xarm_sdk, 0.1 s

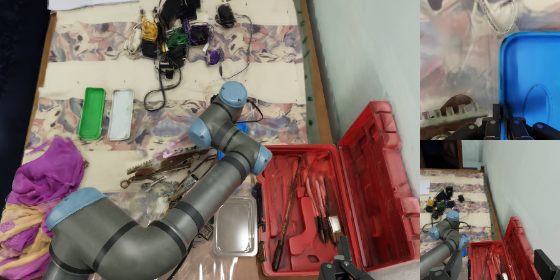R 256 -225 727, 81 -18 -56, -14 -98 11, 88. L 703 -63 30, 0 9 -100, 0 -100 -9, 8. Camera 195 -25 1153, 42 -1 -91, -1 -100 0
right.set_servo_cartesian([255.6, -225.3, 726.9, 168.7, -55.3, 1.0])
right.set_gripper_position(850)
left.set_servo_cartesian([702.7, -63.0, 29.7, -174.8, -0.3, -0.1])
left.set_gripper_position(82)

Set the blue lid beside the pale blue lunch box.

left.set_servo_cartesian([702.7, -62.7, 27.7, -174.7, 0.1, -0.1])
left.set_gripper_position(0)
